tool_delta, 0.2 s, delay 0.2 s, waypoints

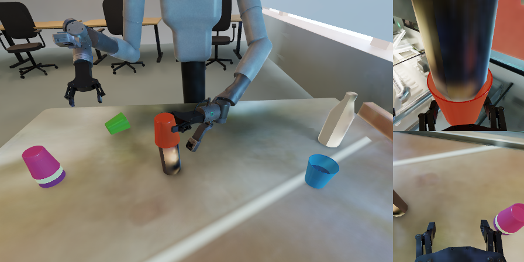R -353 278 537, 22 57 -79, -96 -2 -28, 72. L -98 324 470, -70 -25 -67, 69 0 -73, 72. Camera 514, -2 60 80, 100 3 0

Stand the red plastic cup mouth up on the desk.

L500501502499500500459
